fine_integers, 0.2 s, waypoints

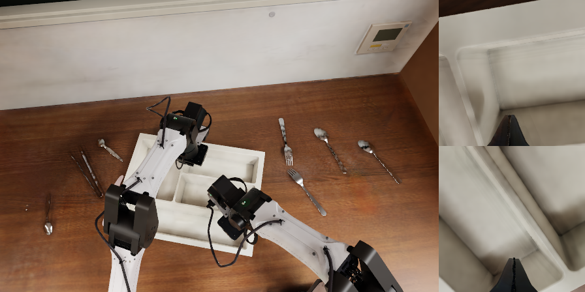R 233 -64 80, 11 9 -99, 62 -79 0, 0. L 442 46 67, 7 -3 -100, -42 -91 -1, 0. Camera 59 -16 917, 45 -3 -89, -10 -99 -2
23317,-6391,7965,-29172,-10110,-2119,0,44197,4634,6736,30564,-6708,1181,0

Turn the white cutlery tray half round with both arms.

22323,-6724,4349,-29231,-10279,-1780,0,44125,4313,3575,30723,-6719,134,0
